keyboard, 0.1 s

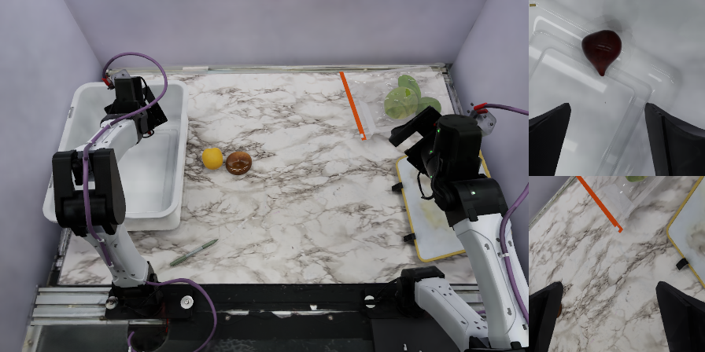R 307 694 472, 15 48 87, 76 51 -41, 90. L -347 858 664, -27 65 71, 87 -14 46, 72. Camera 970, -1 87 50, 100 2 0

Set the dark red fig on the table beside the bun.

L> r1 x1
